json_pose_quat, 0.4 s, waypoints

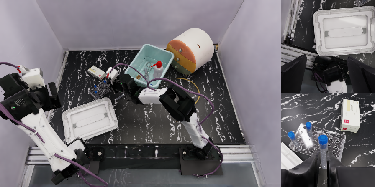R 372 200 115, 49 84 -21, 87 -49 7, 11. L 140 378 327, 61 18 -77, 28 -96 0, 67. Camera -179 -1 949, 50 1 -86, 0 -100 -1
{"right": {"position": [0.372, 0.200, 0.115], "rotation": [0.292, -0.659, -0.412, -0.557], "gripper": 0.011}, "left": {"position": [0.140, 0.378, 0.327], "rotation": [0.046, -0.932, -0.134, -0.333], "gripper": 0.067}}

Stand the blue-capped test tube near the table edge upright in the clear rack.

{"right": {"position": [0.405, 0.209, 0.134], "rotation": [0.337, -0.608, -0.318, -0.645], "gripper": 0.000}, "left": {"position": [0.140, 0.377, 0.327], "rotation": [0.051, -0.930, -0.132, -0.339], "gripper": 0.068}}
